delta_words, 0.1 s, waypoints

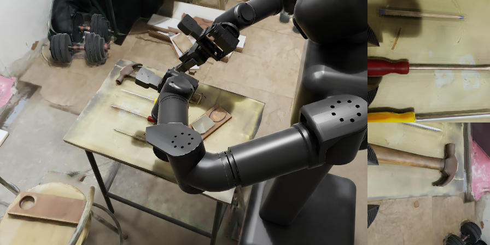R -15 932 898, -58 78 24, 38 0 93, 49. L -76 987 698, -28 95 12, 39 0 92, 49. Camera 1023, 0 82 57, 100 0 0

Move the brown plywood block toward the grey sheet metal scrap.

R right 0 tipaway 0 open 1 L right 1 up 13 cw 2 open 5
